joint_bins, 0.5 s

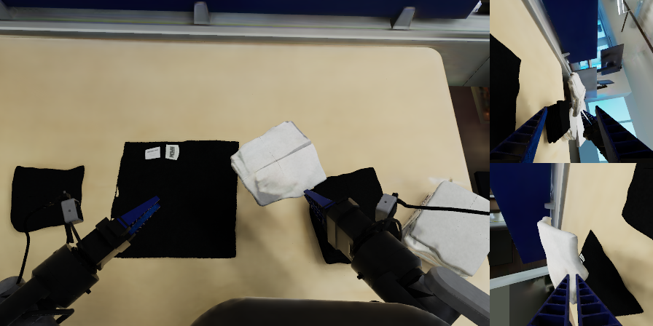R joints -4 -58 36 -129 7 21 50, 386 -105 198, 79 49 -37, -31 -21 -93, 10. L joints 4 72 -41 -107 38 -38 6, 351 197 213, 76 -65 -5, -11 -20 97, 68. Camera 137 14 889, 41 2 -91, 4 -100 0

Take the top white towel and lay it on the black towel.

101 145 147 134 119 146 118 0 81 113 101 141 101 135 108 172
